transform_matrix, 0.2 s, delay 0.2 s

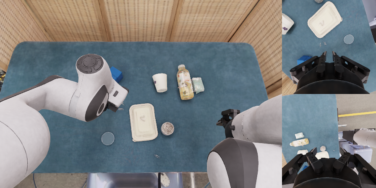R 335 -254 309, 1 0 -100, -100 3 -1, 85. L 477 135 133, -1 0 -100, -90 43 0, 22. Camera 250 -12 859, 36 2 -93, 8 -100 1
right matrix: -0.035 -0.999 0.007 0.335 -0.999 0.035 0.000 -0.254 0.000 -0.007 -1.000 0.309; gripper: 0.085
left matrix: -0.434 -0.901 -0.006 0.477 -0.901 0.434 -0.001 0.135 0.004 0.004 -1.000 0.133; gripper: 0.022

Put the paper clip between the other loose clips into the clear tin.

left matrix: -0.521 -0.853 0.000 0.509 -0.853 0.521 -0.001 0.114 0.001 0.000 -1.000 0.085
